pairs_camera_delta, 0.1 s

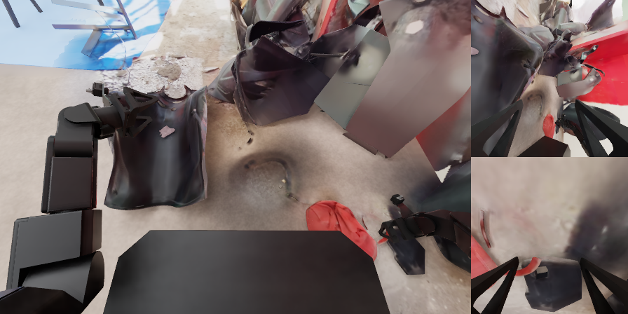R 581 267 697, -1 48 88, 97 -19 12, 99. L -240 -133 536, 63 -37 68, 50 -48 -72, 84. Base. Camera 750, 0 -50 -86

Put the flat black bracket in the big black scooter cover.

R: position x=+0 y=+3 z=-1 rotation rx=-0.3 ry=+0.0 rz=-0.1 grip=+1 | L: position x=+0 y=+0 z=+0 grip=+1 | base forward=+0 left=+0 turn_left=+0.0
